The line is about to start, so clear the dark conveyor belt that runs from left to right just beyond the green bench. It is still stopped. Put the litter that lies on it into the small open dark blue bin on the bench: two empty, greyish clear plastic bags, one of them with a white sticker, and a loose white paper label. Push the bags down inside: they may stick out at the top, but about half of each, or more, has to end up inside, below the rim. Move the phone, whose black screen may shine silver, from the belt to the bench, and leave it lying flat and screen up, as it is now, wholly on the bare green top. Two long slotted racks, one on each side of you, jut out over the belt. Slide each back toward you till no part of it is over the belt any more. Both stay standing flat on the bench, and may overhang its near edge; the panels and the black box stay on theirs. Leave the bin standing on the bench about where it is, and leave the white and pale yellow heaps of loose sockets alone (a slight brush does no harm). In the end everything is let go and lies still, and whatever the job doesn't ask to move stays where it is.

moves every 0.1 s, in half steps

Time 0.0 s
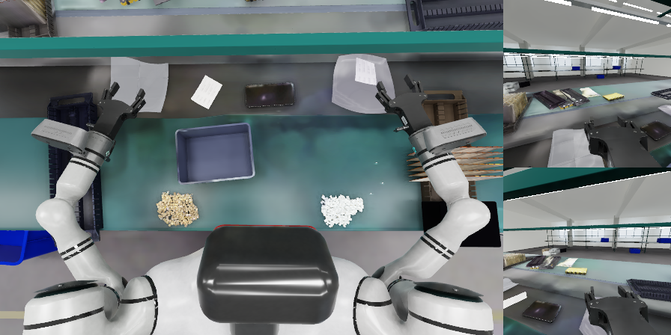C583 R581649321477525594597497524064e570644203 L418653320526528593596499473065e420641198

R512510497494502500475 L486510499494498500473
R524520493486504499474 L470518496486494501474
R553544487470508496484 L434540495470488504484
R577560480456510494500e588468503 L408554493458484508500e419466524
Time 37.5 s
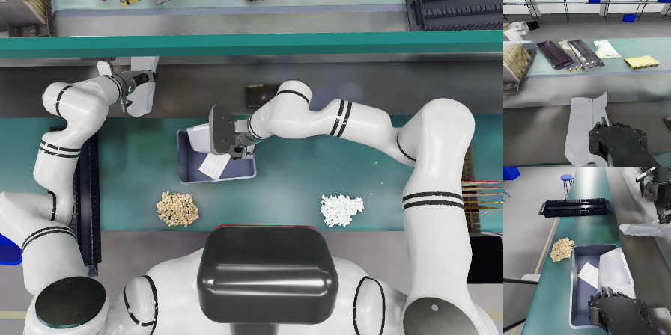C583 R478678287458591498494499600009e563599273 L421673340503581559600500496009e400619244

R518514503500500494493
R518514503500500494493
R518514505500502494493
R518514505500502494493
R518514505500500494493
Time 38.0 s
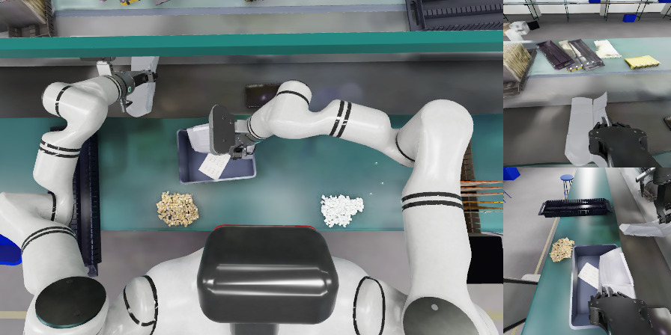C583 R478679287458591498494499600009e563600273 L421673340502581559600500496009e400619244

R520512505500500494493
R520512505500502494493
R518512505500502494493
R518512505500500494493
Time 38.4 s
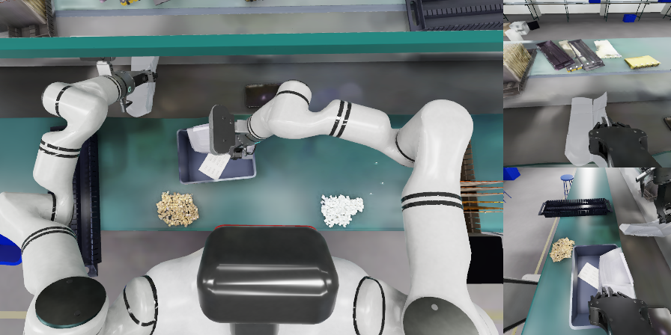C583 R478679287458591498494499600009e563600273 L421673340502581559600500496009e400619244

R518512503500500494493
R520512505500500494493
R518512505500500494493
R518512505500502494493
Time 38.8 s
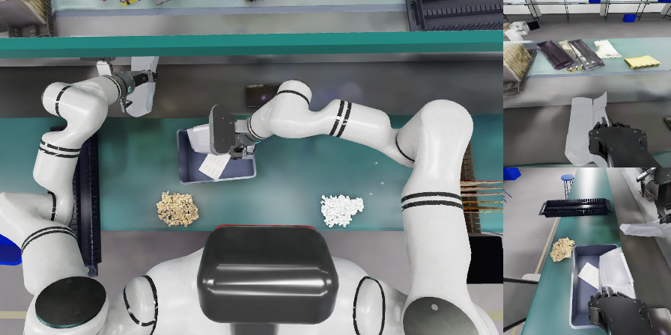C583 R478679287458591498493499600009e563600273 L421673340502581559600500496009e400619244

R518512505500502494493
R518512505500500494493
R518512505500500494493
R518512505500502494493
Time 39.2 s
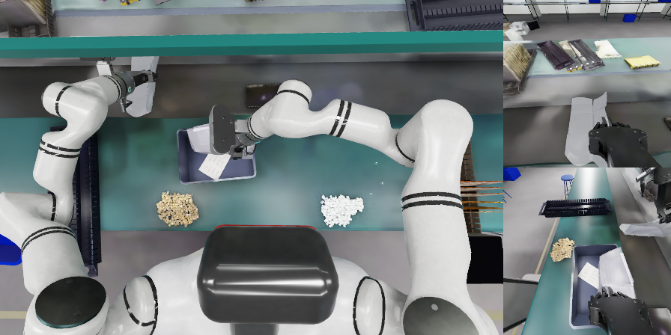C583 R478679287458591498494500600009e563600273 L421673340502581559600500496009e400619244

R518512505500502494493
R518512505500500494493
R518512503500500494493
R518512505500500494493
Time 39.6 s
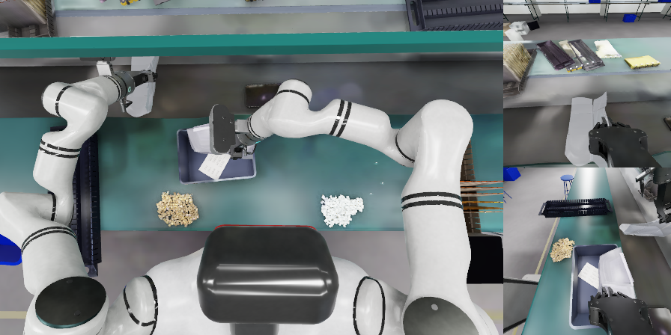C583 R478679287458591498494500600009e563600273 L421673340502581559600500496009e399619244

R518512505500500494493
R516512499500500494493 L494484498512502499492
R513510491500500494493 L488470495522502497492
R509512476500500494493 L473448489536502498492
